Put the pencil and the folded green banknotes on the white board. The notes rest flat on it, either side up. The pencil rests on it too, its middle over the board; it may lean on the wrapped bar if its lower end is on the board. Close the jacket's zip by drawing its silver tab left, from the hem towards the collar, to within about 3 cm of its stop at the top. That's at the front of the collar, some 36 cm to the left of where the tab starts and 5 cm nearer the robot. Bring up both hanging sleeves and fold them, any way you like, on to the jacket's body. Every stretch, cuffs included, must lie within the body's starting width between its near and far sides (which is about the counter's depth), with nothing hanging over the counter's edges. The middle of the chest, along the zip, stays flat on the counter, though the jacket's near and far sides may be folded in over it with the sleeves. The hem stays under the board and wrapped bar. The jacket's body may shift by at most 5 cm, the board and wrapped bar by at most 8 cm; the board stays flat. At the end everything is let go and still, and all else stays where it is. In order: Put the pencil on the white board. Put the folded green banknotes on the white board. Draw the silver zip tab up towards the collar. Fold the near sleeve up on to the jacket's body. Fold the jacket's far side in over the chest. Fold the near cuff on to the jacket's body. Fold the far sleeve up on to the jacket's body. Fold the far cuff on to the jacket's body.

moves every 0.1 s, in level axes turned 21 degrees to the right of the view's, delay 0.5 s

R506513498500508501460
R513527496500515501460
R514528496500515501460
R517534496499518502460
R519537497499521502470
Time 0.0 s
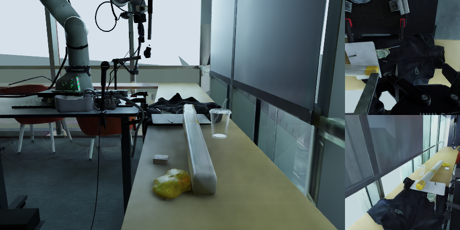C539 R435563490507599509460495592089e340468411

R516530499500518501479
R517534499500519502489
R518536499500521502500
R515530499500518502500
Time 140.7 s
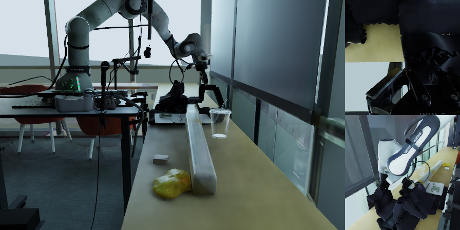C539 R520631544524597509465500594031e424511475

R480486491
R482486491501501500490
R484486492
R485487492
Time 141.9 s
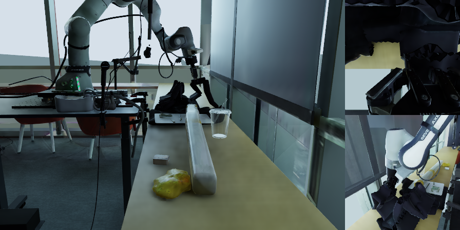C539 R505623538523597508464501593031e416495471

R502499499
R502501499
R502502499
R502502499
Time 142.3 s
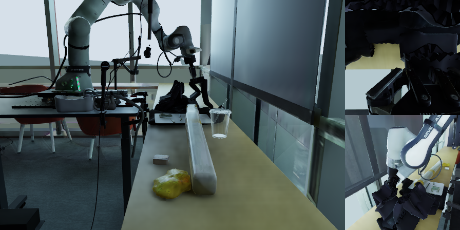C539 R504621538523597509464500593031e415493470

R502502499
R502502500
R502502500
R502502500
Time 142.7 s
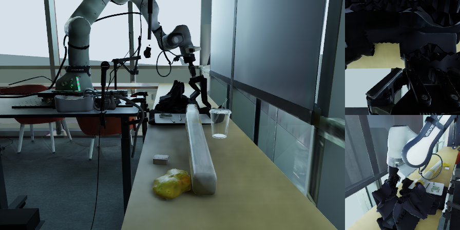C539 R503620537524597510464500593031e414492470

R501502500
R501502500
R501502500
R501502501
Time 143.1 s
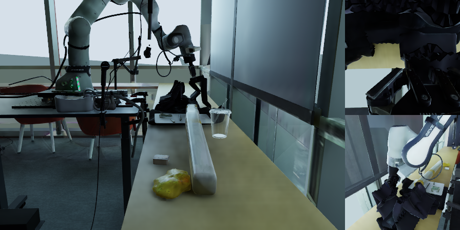C539 R504620537524597509465500594031e414492470

R501502501
R501502501
R502501501
R502500501
R502500501
R502500501
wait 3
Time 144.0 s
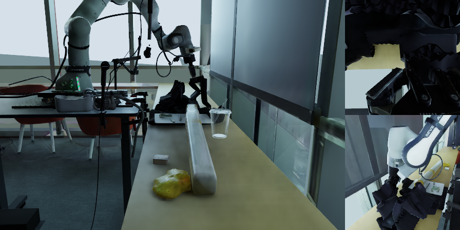C539 R504620537524597509465500594031e414492470

hold
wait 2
R495495498497500506490
R491490497495500511490
R488486496494500516490
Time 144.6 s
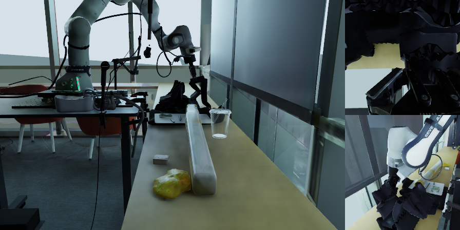C539 R504620537524597509465500594031e414493470

R486483495494500519490
R485484495495500519490
R485487495495500518490
R486491496496500516490
R491497498498500511490
R492500498498500510490
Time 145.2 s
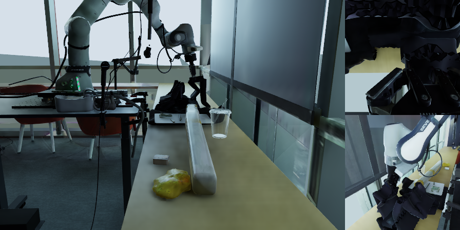C539 R502618537515599504466502594031e415493469

R491501498498500511490
R490499498497500512490
R490498498497500512490
R494498499498500509490
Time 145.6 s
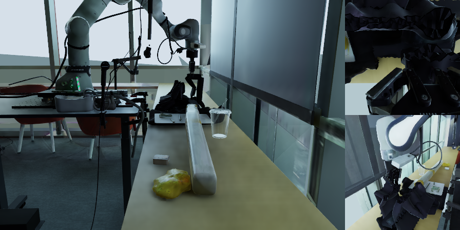C539 R498614535499600498466502594031e417493468

R497500500500500506490
R498501500500500503490
R497501500
R497501500
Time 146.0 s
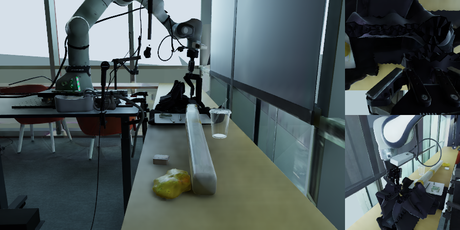C539 R495613534490599494465502594031e419495468

R497500500
R498500500
hold
hold
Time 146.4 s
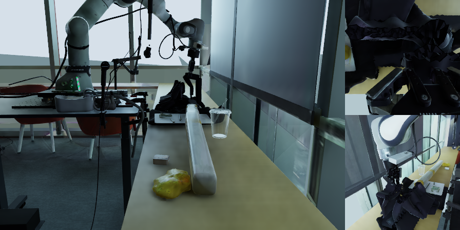C539 R495613534486599493465502594031e420497469

hold
hold
hold
hold
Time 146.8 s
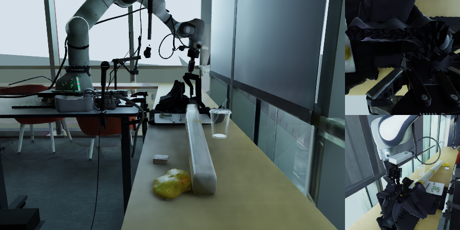C539 R494613534485599493465501594031e420498469

R496495502
R494491502
R493491502
R493490501
R493493501
R494496501
R497500502
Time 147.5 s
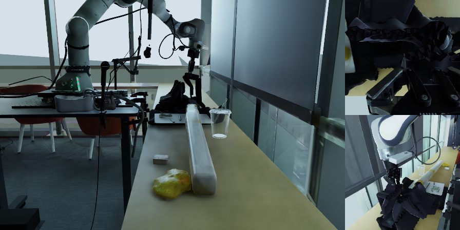C539 R494613534484598493465501594031e421498468

R501503504
R507504506
R514505508
R517505510
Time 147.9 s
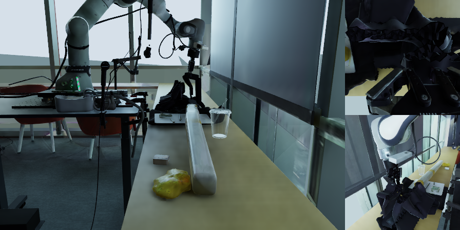C539 R494613534484598493465501594031e421498468

R518505510
R516505509
R512504508
R510503507
